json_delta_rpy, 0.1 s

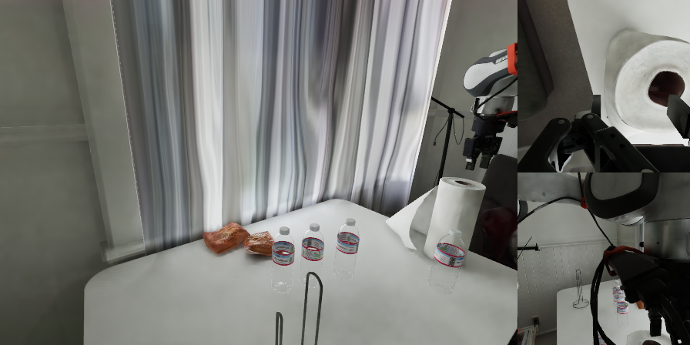R 414 -414 331, -3 1 -100, 26 97 0, 65. Camera 185 624 547, 78 -55 -30, -58 -82 2

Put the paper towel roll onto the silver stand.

{"arm": {"position": {"x": -0.2, "y": -0.1, "z": -0.3}, "grip": 0.75}}
